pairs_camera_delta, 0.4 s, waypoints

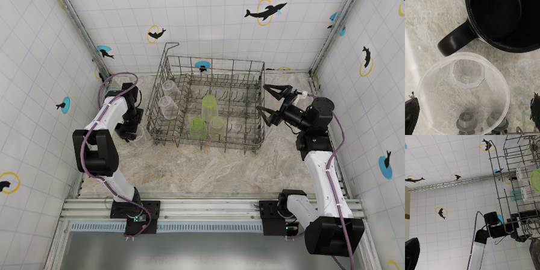R 206 -124 753, -75 -55 38, -4 60 80, 95. L -306 -26 1000, -13 42 90, 13 -89 43, 95. Camera 954, -4 -49 -87

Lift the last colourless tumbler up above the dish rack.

R: position x=+0 y=+0 z=+0 rotation rx=-0.1 ry=+0.0 rz=+0.0 grip=+1 | L: position x=-1 y=+5 z=-7 rotation rx=-2.3 ry=-0.3 rz=+0.3 grip=+1
